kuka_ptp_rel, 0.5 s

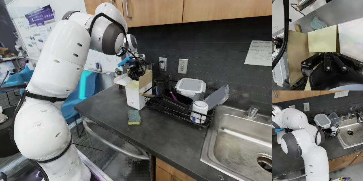R joints -14 36 36 -84 -34 82 42, 574 51 147, -38 -40 -83, 15 86 -48, 0. Camera -64 -407 504, 71 53 -45, 57 -82 -7

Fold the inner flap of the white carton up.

PTP_REL {A1 -4.14, A2 -22.08, A3 2.59, A4 -25.59, A5 -2.31, A6 19.05, A7 2.02}
GRIP(0.0)
